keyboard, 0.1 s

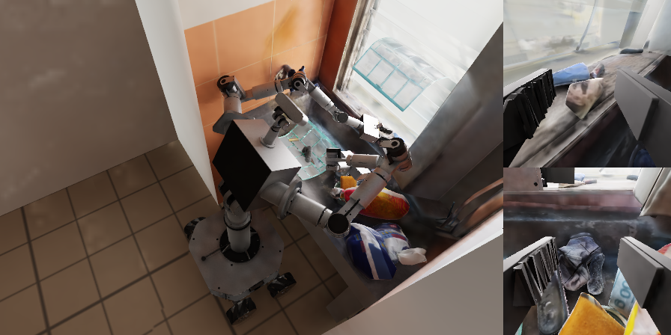R 550 1256 850, 73 53 44, 52 0 -86, 58. L 712 1263 1023, 94 28 -21, -19 -8 -98, 57. Camera 1440, 0 84 55, 100 0 0

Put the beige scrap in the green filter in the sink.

R> x1 L> d2 f1 s3 e1 x1
